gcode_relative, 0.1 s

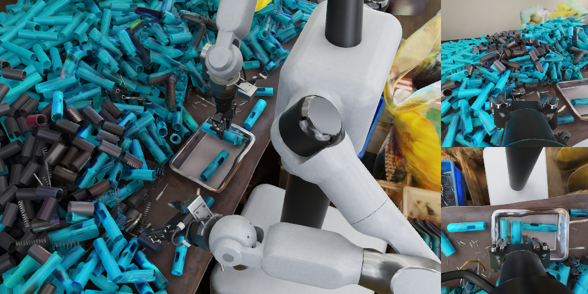R 284 -61 68, 0 0 -100, 9 100 0, 29. L 296 316 156, 78 -23 -58, -28 -96 2, 88. Camera -105 830 1217, 26 -57 -78, -91 -41 0

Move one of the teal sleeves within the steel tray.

T1 G91 G1 X0.0 Y0.0 Z0.0 A0.0 B0.0 C0.0 S19.3
